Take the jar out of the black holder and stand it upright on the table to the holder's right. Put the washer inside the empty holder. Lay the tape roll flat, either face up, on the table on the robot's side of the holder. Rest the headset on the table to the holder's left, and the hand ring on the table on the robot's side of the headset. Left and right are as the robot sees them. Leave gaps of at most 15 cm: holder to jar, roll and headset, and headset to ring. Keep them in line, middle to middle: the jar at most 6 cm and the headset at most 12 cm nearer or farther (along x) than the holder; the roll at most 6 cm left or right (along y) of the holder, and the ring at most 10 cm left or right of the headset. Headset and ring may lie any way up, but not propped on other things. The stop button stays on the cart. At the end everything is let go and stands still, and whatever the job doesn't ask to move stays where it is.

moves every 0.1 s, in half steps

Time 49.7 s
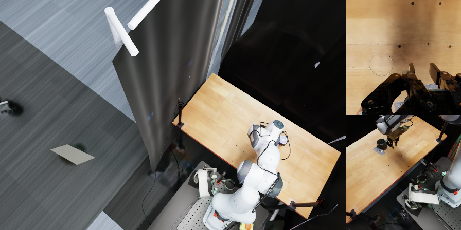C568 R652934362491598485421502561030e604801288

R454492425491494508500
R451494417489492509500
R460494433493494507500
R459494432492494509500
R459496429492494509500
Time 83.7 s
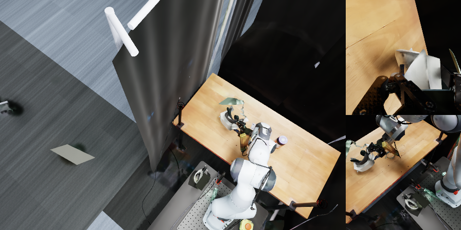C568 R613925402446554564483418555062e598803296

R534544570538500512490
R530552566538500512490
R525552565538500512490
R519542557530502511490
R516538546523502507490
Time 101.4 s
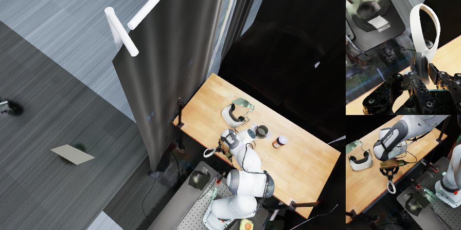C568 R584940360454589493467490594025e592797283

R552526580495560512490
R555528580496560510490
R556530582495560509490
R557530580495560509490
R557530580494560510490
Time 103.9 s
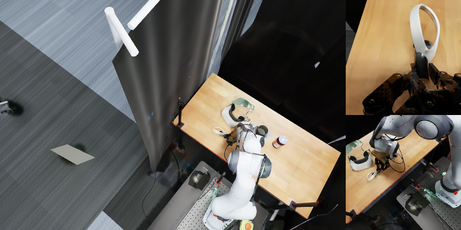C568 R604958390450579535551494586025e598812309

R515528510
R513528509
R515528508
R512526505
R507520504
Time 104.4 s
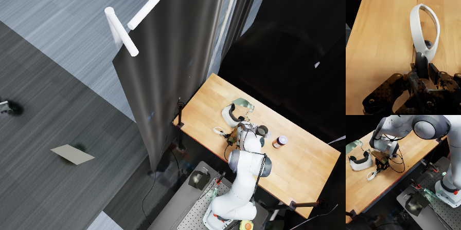C568 R605961391451580536552494585025e599813310

R504510504
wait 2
R499496499
R497496497
R498496496
R498496496
R498496496
R498496496
R498496496
R498496496
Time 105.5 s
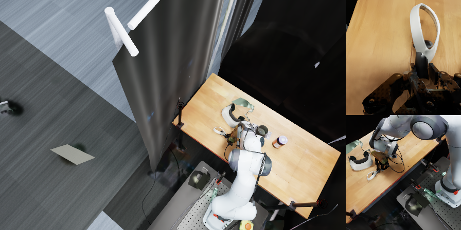C568 R606962391451580536552494585025e599815311

R498496496500500500540
R498496496500500500540
R498496496500500500540
R498498496499500499535
R498500496499500499525
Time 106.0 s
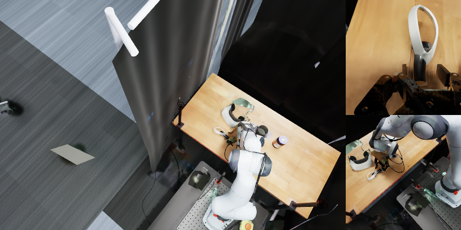C568 R606961392451580536552494585059e599814311

R498502496499500499516
R498502496499500499506
hold
hold
hold
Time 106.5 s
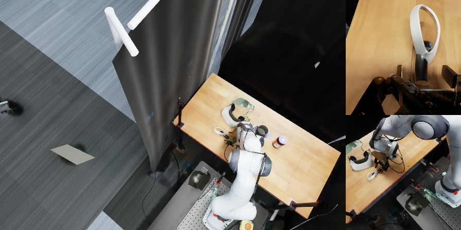C568 R605961391452580536552494585070e599814310

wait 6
R511482494
R523464486
R534426477
R538394469
R525364472
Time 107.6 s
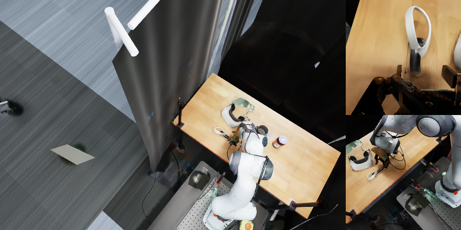C568 R611953390454581536552493585070e599809305

R510346477500498506500
R497354479500498506500
R490370481500498506500
R489416479499498507500
R490458481498498506500
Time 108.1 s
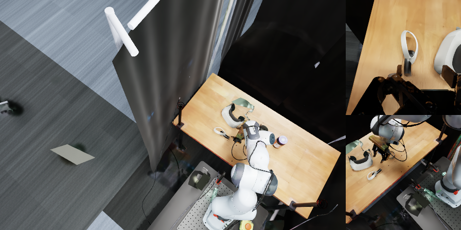C568 R612929389453580538553491584070e597799288

R493488483496498504500
R496504486495498503500
R498506490495496503500
R500504494
hold
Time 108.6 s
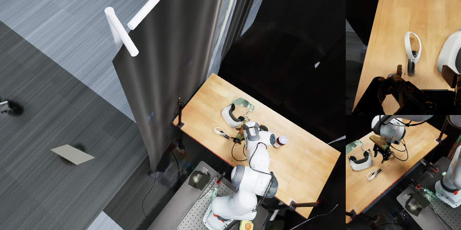C568 R611929386452580536552493585070e597798286

hold
R504500504
R505500507
R503500508
R503502505
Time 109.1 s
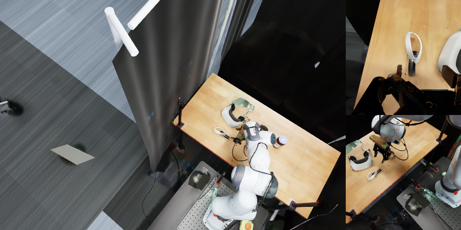C568 R611928386451580535552494585070e597798286

R502504504
R503504503
hold
hold
hold
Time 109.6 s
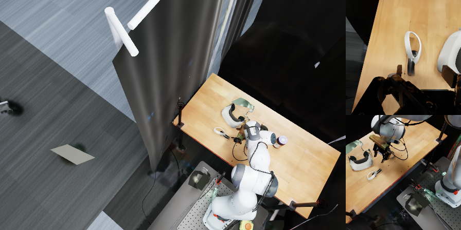C568 R612929387451580535552494585070e597799287

hold
hold
hold
hold
hold
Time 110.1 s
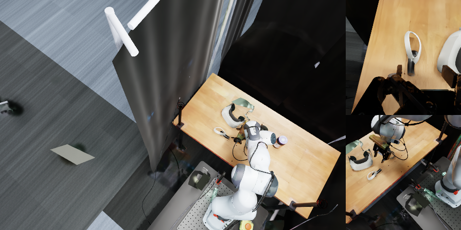C568 R612929387451580535552494585070e597799287

hold
hold
hold
hold
hold
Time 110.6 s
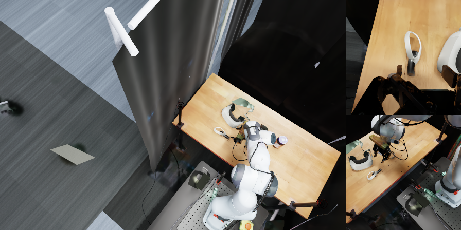C568 R611929387451580535552494585070e597799287

done
